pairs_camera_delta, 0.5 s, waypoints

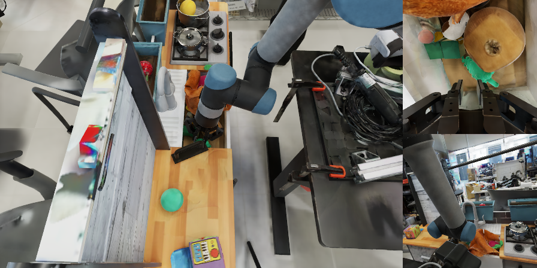R -6 17 894, -20 59 78, 95 32 0, 22. Camera 886, 0 -44 -90

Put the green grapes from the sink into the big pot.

position x=+18 y=+1 z=-1 rotation rx=+4.1 ry=+1.7 rz=-17.7 grip=+38
